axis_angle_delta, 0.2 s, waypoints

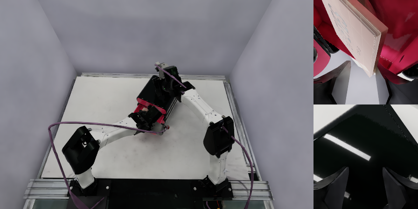R 487 -43 203, 68 36 -63, 47 -88 0, 53. L 350 72 121, 60 0 -80, -75 34 -56, 41. Camera -99 0 938, 55 -2 -84, 0 -100 3

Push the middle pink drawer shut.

right position: -0.4 -0.1 -1.0; rotation: -0.25 0.97 -0.03 2.1; gripper: 5.2
left position: -1.5 0.1 0.1; rotation: -0.02 0.99 0.13 3.4; gripper: 4.2
